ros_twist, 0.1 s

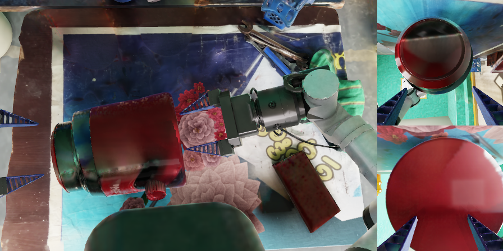R 309 -96 130, -8 92 -38, -100 -9 0, 78. L 289 213 170, 6 -84 -55, 100 8 -1, 103. Camera 148 -13 977, 20 -10 -98, -10 -99 8

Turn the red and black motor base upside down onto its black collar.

right_twist: {linear: {x: -0.001, y: 0.006, z: 0.036}, angular: {x: 0.16, y: 0.01, z: -0.04}}
right_gripper: {position: 0.078}
left_twist: {linear: {x: 0.006, y: -0.029, z: 0.005}, angular: {x: 0.25, y: 0.05, z: 0.03}}
left_gripper: {position: 0.103}
